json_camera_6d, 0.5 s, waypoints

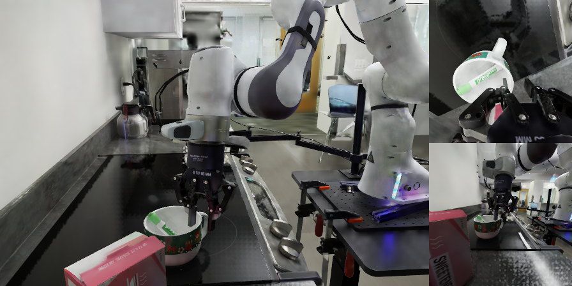R -26 162 620, -6 99 11, 91 10 -41, 40. Camera 424, 0 -96 -29
{"arm": {"position": [-0.026, 0.162, 0.620], "rotation": [0.420, -0.078, 0.904, 0.905, 0.103, -0.412], "gripper": 0.040}}

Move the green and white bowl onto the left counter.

{"arm": {"position": [-0.034, 0.188, 0.622], "rotation": [0.425, -0.091, 0.901, 0.902, 0.121, -0.413], "gripper": 0.040}}
